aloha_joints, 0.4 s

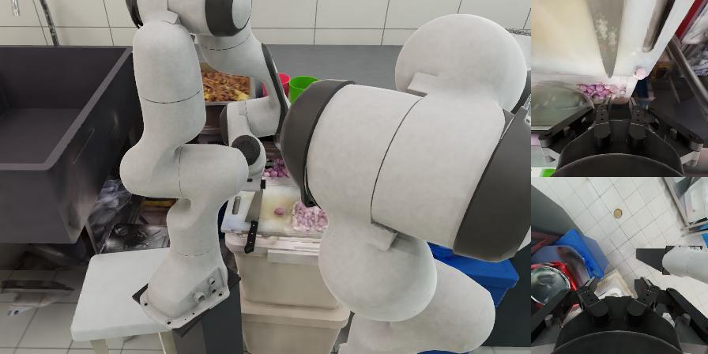R joints 0 -40 1 -154 -1 113 45, 329 -232 292, -2 -2 -100, -100 -1 2, 85. L joints 37 -5 -24 -166 149 150 -33, 366 354 85, 60 43 -67, -57 82 1, 37. Camera -434 -312 829, 63 49 -60, 61 -79 0
[0.644, -0.089, -0.413, -2.893, 2.603, 2.620, -0.585, 0.44, -0.007, -0.693, 0.009, -2.688, -0.014, 1.974, 0.777, 1.00]

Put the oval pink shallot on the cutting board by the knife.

[0.637, -0.005, -0.423, -2.852, 2.577, 2.600, -0.570, 0.44, -0.007, -0.693, 0.009, -2.688, -0.014, 1.974, 0.777, 1.00]
